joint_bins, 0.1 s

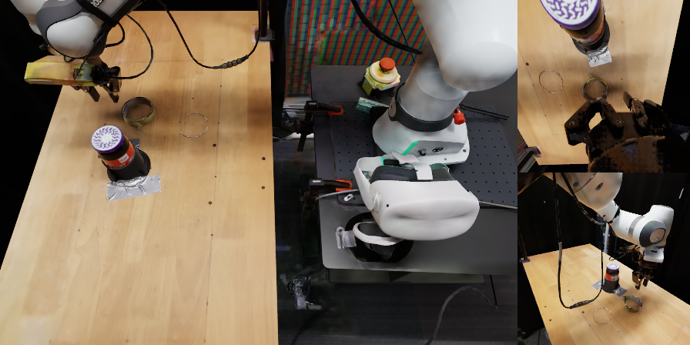R joints -13 48 14 -77 -13 124 93, 729 -35 89, -3 2 -100, 100 -1 -3, 45. Camera 319 475 729, 3 -45 -89, -100 -7 0

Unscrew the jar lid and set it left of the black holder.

132 116 129 118 131 129 138 231
